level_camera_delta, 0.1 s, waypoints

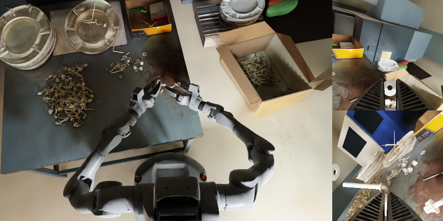R -14 1270 607, -84 18 52, 46 73 50, 5. L -51 1163 588, 48 28 83, 87 -27 -41, 21. Camera 1389, 0 94 34, 100 0 0

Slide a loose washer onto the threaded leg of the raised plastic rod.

R500500499500500500495 L495507498500503495496
